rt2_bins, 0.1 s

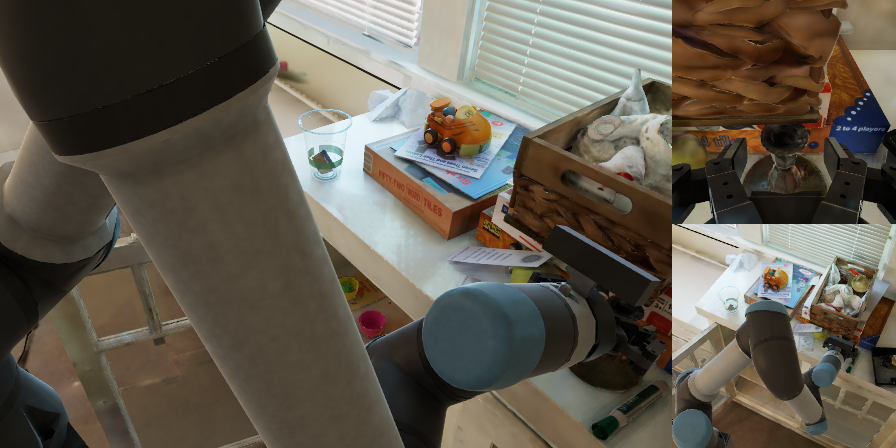R 522 -418 478, 86 -20 -47, -23 -97 0, 59. Camera 23 -450 908, 59 53 -61, 66 -75 0

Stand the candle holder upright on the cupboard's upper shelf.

0 130 127 127 128 128 128 90
